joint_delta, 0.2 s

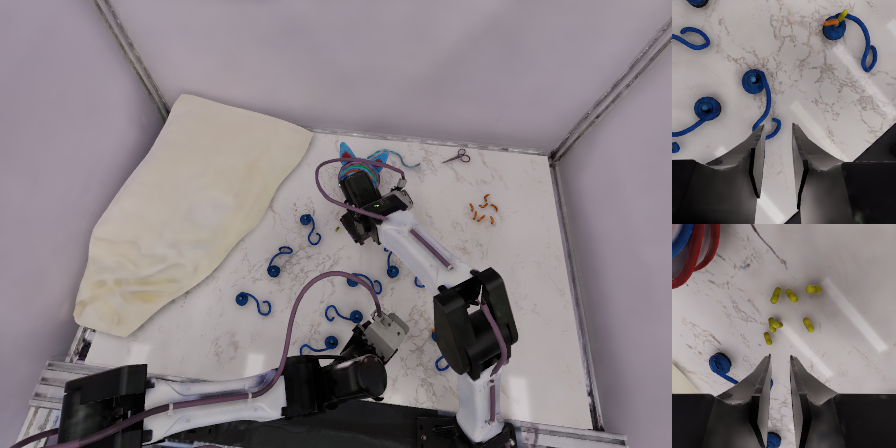R joints 29 124 97 -40 13 80, 441 -52 56, 45 2 -89, -70 -61 -37, 15. L joints -77 99 59 0 -26 -24, 158 -115 98, 57 -58 -58, -67 -74 7, 22. Camera 54 -30 864, 44 2 -90, 6 -100 1

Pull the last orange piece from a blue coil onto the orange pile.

R464427449433453557501 L507536539513517457499
